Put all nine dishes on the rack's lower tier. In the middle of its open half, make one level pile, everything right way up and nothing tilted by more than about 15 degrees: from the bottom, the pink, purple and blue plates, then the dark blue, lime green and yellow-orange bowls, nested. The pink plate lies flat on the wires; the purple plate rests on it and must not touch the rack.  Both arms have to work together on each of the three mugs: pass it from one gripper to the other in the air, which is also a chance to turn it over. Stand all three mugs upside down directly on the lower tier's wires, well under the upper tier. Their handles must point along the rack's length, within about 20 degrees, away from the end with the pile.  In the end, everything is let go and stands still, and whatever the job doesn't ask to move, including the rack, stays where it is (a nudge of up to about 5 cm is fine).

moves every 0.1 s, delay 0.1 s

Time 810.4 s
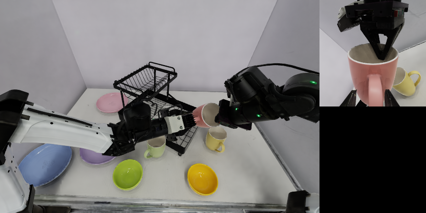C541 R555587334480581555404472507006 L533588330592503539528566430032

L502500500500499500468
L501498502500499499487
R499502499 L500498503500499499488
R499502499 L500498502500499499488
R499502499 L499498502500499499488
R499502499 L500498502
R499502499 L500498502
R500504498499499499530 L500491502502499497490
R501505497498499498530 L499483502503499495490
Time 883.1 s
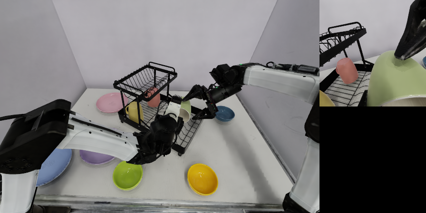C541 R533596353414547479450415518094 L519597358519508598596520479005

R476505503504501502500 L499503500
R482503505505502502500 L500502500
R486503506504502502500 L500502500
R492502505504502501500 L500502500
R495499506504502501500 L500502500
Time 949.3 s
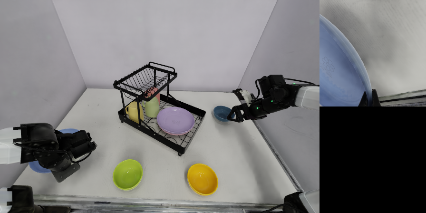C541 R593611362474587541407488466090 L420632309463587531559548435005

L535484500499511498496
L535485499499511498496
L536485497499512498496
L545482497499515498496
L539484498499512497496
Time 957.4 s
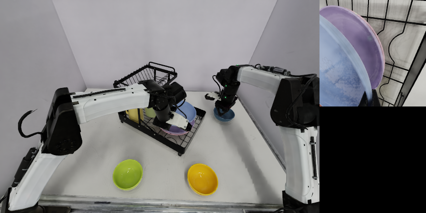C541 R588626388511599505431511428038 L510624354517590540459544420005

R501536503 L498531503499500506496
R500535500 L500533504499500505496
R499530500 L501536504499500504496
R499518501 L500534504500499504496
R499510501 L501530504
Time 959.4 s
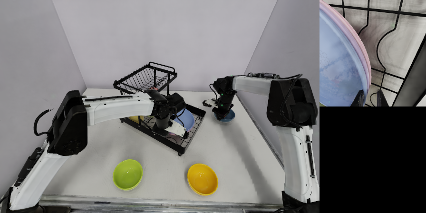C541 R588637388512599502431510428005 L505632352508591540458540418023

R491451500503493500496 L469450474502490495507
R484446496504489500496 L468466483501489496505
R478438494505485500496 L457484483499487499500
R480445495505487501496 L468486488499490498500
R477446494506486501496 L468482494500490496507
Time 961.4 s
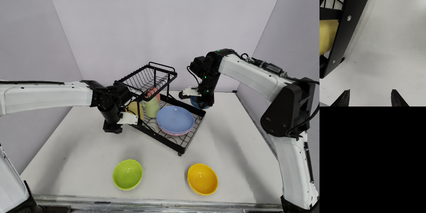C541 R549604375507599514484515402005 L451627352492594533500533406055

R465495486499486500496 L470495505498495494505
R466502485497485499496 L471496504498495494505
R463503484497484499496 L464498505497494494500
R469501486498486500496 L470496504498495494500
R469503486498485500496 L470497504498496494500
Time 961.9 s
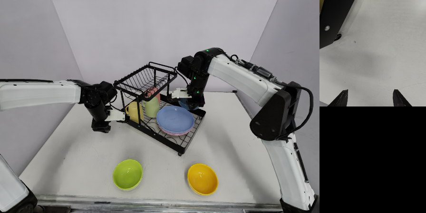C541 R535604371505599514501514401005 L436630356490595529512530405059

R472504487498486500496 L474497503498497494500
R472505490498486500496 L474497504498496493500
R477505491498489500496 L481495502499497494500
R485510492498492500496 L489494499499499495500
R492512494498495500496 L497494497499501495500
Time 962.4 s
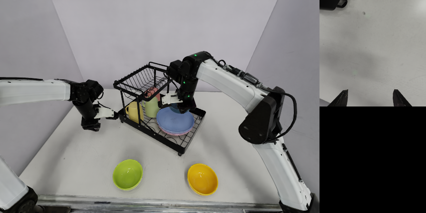C541 R526607368504599513515512402005 L426632359490596527520528406059

R495514497499496500496 L497494496499501495500
R493508500501497503496 L497495496499501495500
R491501502503497504496 L497495496499500496500
R491494502504497505496 L499495496499501496500
R490488502505498506496 L502494495500501496500
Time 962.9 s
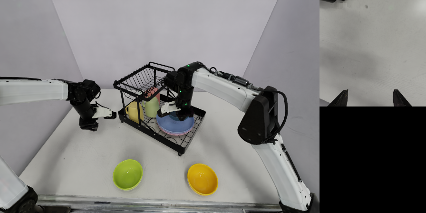C541 R527617366509599508517506402005 L424632359491596526520528406059

R491488502504498506496 L502494495500501496500
R492488501504498506496 L502494495499501496500
R492489501504498505496 L502493495499501496500
R493488500504498505496 L502493496500501496500
R492484501504498505496 L502493496
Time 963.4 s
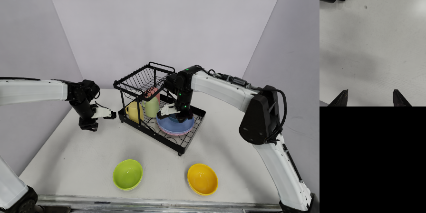C541 R527621366508599508517507402005 L425632359493596526520527406059

R492481501504498505496 L501495496
R493479501504498505496 L500499496
R493479501504498505496 L499503497
R493479500504498505496 L499503498
R493481500504499505496 L499503499
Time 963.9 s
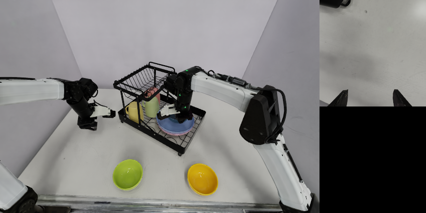C541 R526620367507599509518508402005 L425630358495596527520527406059

R494485500503499504496 L499502500
R495492500502499502496 L499502500
R497500501
R499504501
R500504502
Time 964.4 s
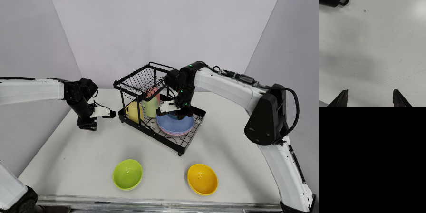C541 R525614366503599513518512402005 L425630358495596526520527406059

R501506501
R501506501
R501506500
R501506500
R501506500
R501506500
R501506500
R501504500
R501502500
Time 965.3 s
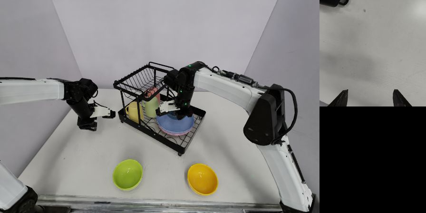C541 R524615366503599512519511402005 L425630358495596526520527406059

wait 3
R500506501
R498512502
R497521504
R496529504
R497532503
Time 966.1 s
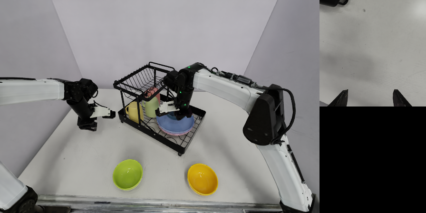C541 R524618367503599513519512402005 L425630358495596526520527406059

R497529502
R498522501
R498516501
R499511501
R499507500
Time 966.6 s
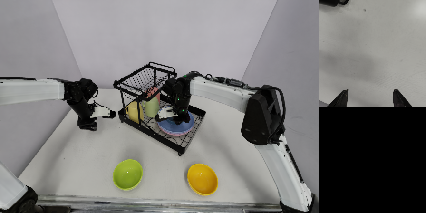C541 R523626368503599512519511402005 L425630358495596526520527406059

R500505499
R501505499
R501506498499500500528
R501506498499500500528
R501505498499500500524
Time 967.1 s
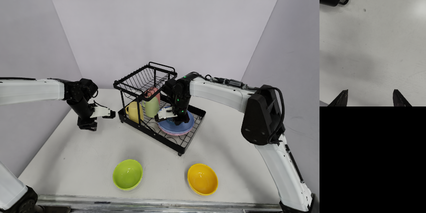C541 R523627368503599513519512402031 L425630358495596526520527406059

R501503498
R501495497
R502489496
R502477494
R502465492
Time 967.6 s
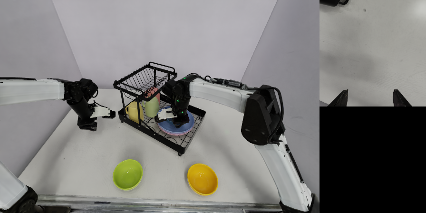C541 R523627368503599512519511402032 L425630358495596526520527406059

R497459481499505502500
R492460469497509504500
R493469464496510504500
R487472459495512505500
R484475457495514506500
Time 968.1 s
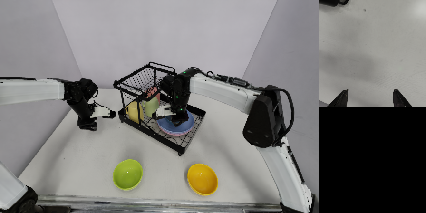C541 R519618361501599512514511402032 L425630358495596526520527406059

R483480457494516507500
R479484455493517507500
R475484456493518508500
R473483460494518508500
R471484460494518508500
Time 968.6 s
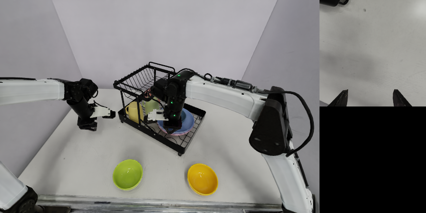C541 R510616347497600507498506400032 L425630358495596526520527406059

R470484461494519509500
R468484463494520509500
R465485465493520510500
R462485467494521510500
R462490468493521510500
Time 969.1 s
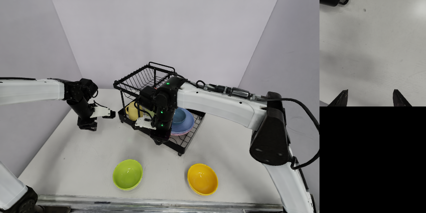C541 R499613334489599503481501402032 L425630358495596526520527406059

R462500469491522508500
R464507471490521507500
R466508477491520507500
R474504484494516506500
R479505491495513505500
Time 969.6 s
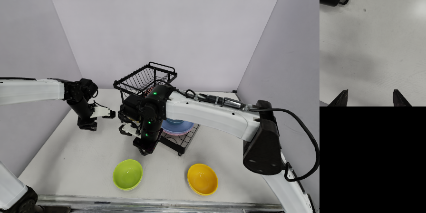C541 R489616323484599498462492408032 L425630358495596526520527406059

R481506496497510505500
R483509498497509505500
R485510498497507504500
R486510496497506504500
R490509496497504502500
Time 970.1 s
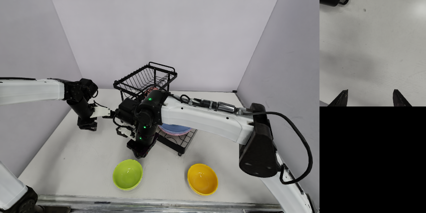C541 R484618322480598498455488412032 L425630358495596526520527406059

R493512496498503501500
R494513497498502500500
R494514498
R494513498
R496511498
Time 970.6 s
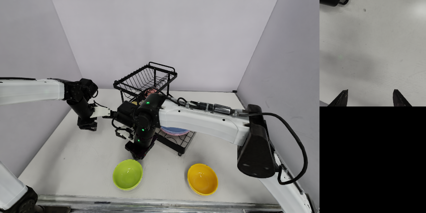C541 R483621322479598498454488412032 L425630358495596526520527406059

R497508497
R497506497
R497504497
R497504497
R497504497
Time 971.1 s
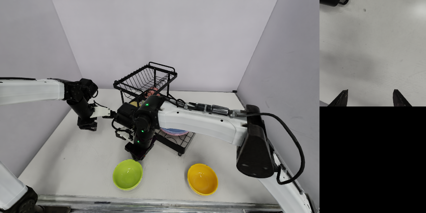C541 R483622322479598497453488412032 L425630358495596526520527406059

R498504498
R498504498
R499502499
hold
hold
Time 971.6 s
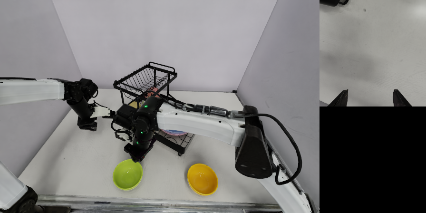C541 R482623321479598496452487413032 L425630358495596526520527406059

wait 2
R498507501
R497515501
R494526502
R494534502
R493532503
R494526503
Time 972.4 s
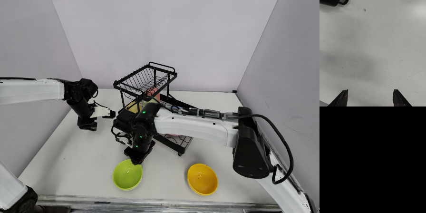C541 R481632322480598496452487413032 L425630358495596526520527406059

R494513503
R495504503
R497501502
hold
hold
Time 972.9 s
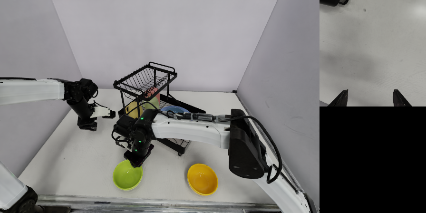C541 R480635322479598496452486413032 L425630358495596526520527406059

hold
R501501500500500500488
R501501500500500500488
R501501500500500500492
hold
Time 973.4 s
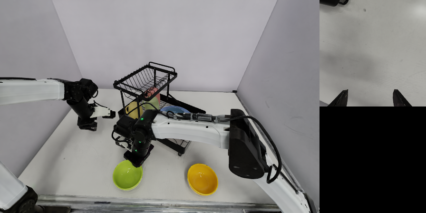C541 R480636322479598496452486413021 L425630358495596526520527406059

R500498501
R500498501
R500498501500500500480
R500498501500500500480
R500497501500500500490
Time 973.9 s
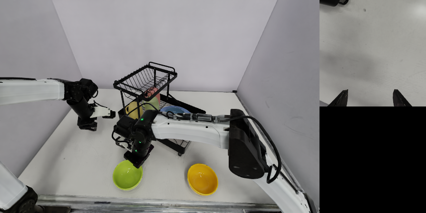C541 R480636322479598496452486413005 L425630358495596526520527406059

R500497501
R500492501
R500487501
R505472502500503500497
R510460503500505501497
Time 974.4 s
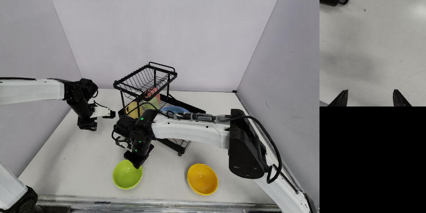C541 R480634322479598496452486413005 L425630358495596526520527406059

R529451509500513500497
R546442515500520500497
R552438520502522502497
R553441525503522502497
R548453526503521502497
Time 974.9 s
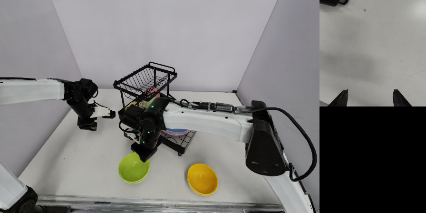C541 R490622323479598497441485421005 L425630358495596526520527406059

R536472518502515500497
R537480517501514498497
R538479519501514498497
R541475522501515499497
R543470531502517500497
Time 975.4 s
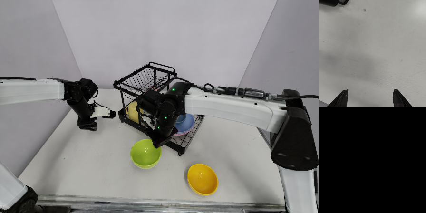C541 R504614330479598500427485433005 L425630358495596526520527406059

R542469535503517501497
R538472534503516500497
R536476535502516500497
R533476537502516500497
R531474541503516501497
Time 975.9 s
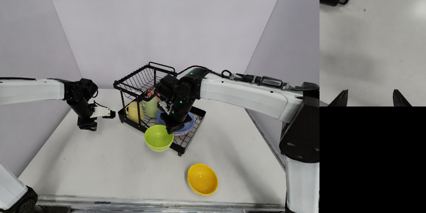C541 R517608343480598504416485448005 L425630358495596526520527406059

R523478532503512501497
R523487532502512500497
R524496533501512498497
R526498539500514498497
R522499535501512498497
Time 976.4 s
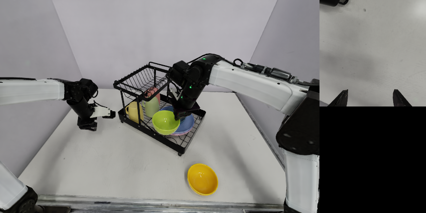C541 R524603355478597509410483460005 L425630358495596526520527406059

R525501537501513498497
R524504536501513498497
R524505538501514498497
R520504532501512498497
R520505528501511498497
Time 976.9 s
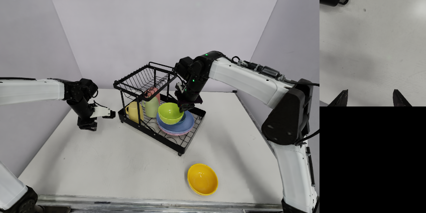C541 R531605368479597512405483474005 L425630358495596526520527406059

R518505523501510498497
R515504521501509498497
R514504521501509498497
R514504520501509498497
R514503516501508498497
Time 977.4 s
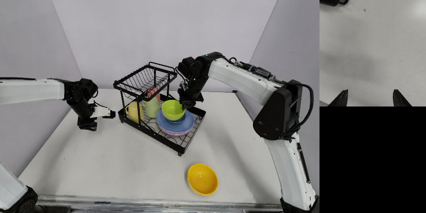C541 R534608374481597513403483482005 L425630358495596526520527406059

R513502513501507498497
R512501513502507498497
R511501513502507498497
R511502514502507498497
R510501513502506498497
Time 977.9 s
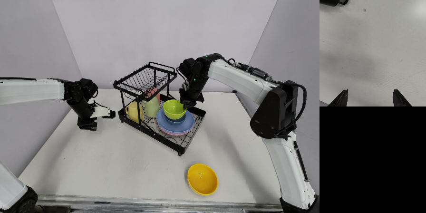C541 R536610376482598513402484487005 L425630358495596526520527406059

R509500512502505498497
R508498510502504498497
R507496508502503498497
R508496507502503498497
R508497505502503498497
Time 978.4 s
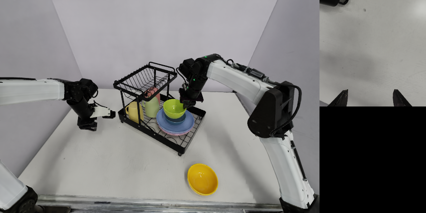C541 R536611378482597514402484489005 L425630358495596526520527406059

R508498505501503498497
R506499503
R503498502
hold
hold
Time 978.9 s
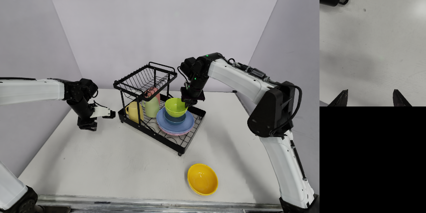C541 R538610379485598515401486491005 L425630358495596526520527406059

hold
R499501499
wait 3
R499507501
R499514502
R499522504
R499528506
R498523507
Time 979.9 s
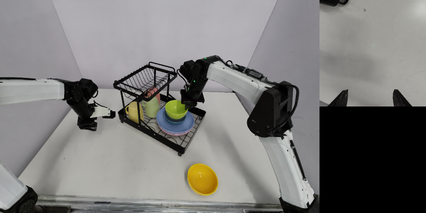C541 R539616379487598513401488492005 L425630358495596526520527406059

R498519508503499502497
R498513508504499503497
R498508507504499503497
R499502506504499503497
R499498503503499502497
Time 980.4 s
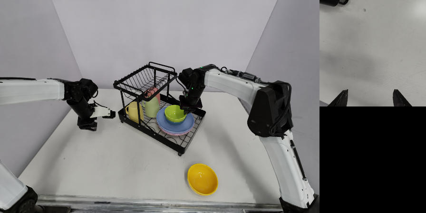C541 R538622380486598513401487492005 L425630358495596526520527406059

R500498502
R500498501
R500498500502499501528
R501498500502499501529
R501498500501499500524
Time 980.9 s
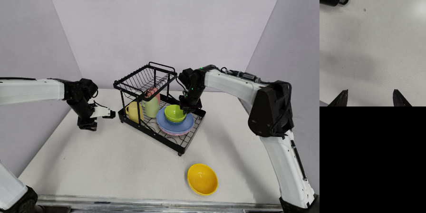C541 R538624380485598514401486492031 L425630358495596526520527406059

R500493501
R500483501503499501500
R501476500503499501500
R503464497
R505456493
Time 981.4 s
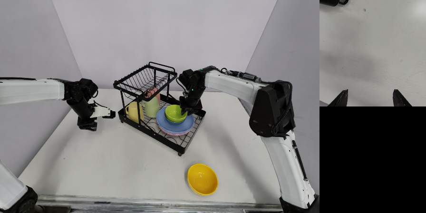C541 R538622380485598515401486491032 L425630358495596526520527406059

R509458479500497500500
R514465465499494499500
R517474455497492498500
R516485450496491498500
R512494451496491498500
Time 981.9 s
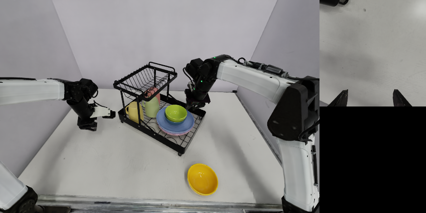C541 R543606371483597518402485487032 L425630358495596526520527406059

R510502449496490498500
R502504462497491499500
R499503463499491500500
R499504463499491501500
R503508455498490500500
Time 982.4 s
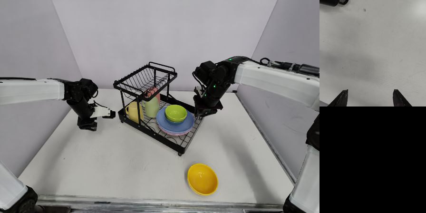C541 R549606356484598514403488479032 L425630358495596526520527406059

R500505464498492500500
R499504465499492501500
R500507463498491501500
R504512454497490500500
R502509463497492500500
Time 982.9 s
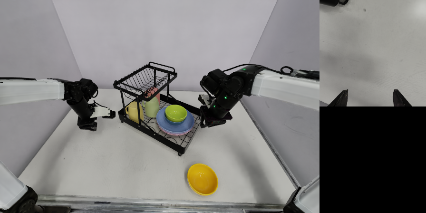C541 R553607341484598513405488471032 L425630358495596526520527406059

R500508464498492501500
R501510463498492501500
R504516454496490500500
R502512462496492500500
R502512464497491501500
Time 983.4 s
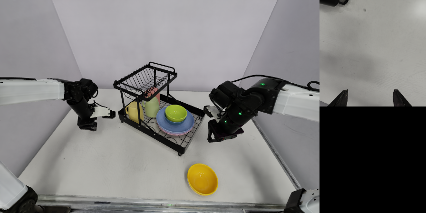C541 R556608327482598512408488462032 L425630358495596526520527406059

R502516463497491500500
R505521457496490499500
R503517463497491499500
R500518474497493500500
R497522482497495500500
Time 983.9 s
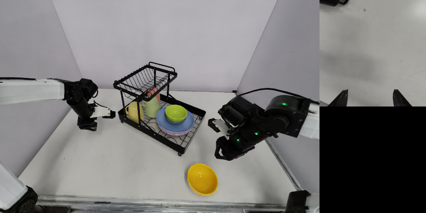C541 R559611315480597511412487453032 L425630358495596526520527406059

R497526485497495499500
R496523486497495499500
R495518489497496500500
R494513492498497500500
R494514494497497500500
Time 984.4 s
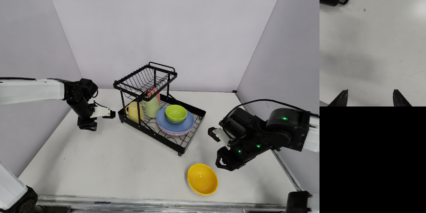C541 R559618311479597510414487450032 L425630358495596526520527406059

R494515495497498500500
R495516496497498499500
R495516496497498499500
R495514496496498499500
R496512495496498498500
